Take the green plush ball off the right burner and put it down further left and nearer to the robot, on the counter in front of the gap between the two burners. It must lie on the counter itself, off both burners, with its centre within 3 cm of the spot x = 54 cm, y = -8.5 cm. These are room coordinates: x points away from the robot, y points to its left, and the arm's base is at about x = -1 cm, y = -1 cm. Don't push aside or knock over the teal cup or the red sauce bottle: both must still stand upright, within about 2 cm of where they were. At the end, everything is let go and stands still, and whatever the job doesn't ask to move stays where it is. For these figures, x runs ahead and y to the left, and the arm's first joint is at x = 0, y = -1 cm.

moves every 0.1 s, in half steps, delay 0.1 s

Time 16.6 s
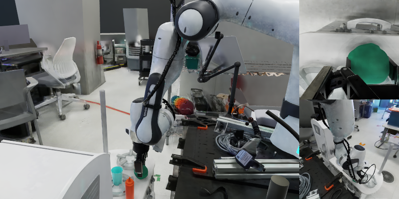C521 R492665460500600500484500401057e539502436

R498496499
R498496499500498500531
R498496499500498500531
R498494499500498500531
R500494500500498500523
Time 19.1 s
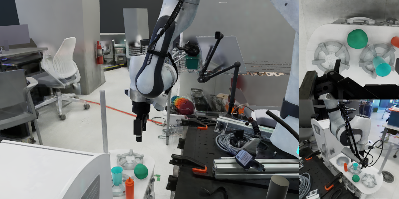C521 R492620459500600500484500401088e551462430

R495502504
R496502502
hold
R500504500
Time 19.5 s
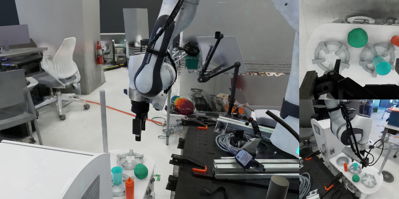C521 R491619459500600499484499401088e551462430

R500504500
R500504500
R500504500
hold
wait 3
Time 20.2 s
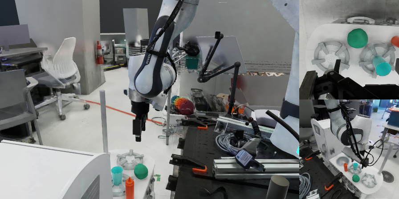C521 R492620459501600499484500401088e551462430

hold
hold
hold
hold
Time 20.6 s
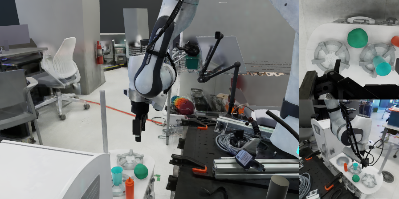C521 R491620460500600499484500401088e551462430

hold
hold
hold
hold
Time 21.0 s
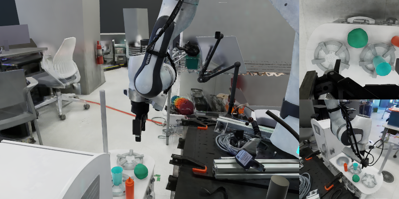C521 R491620460500600499484500401088e551462430

done
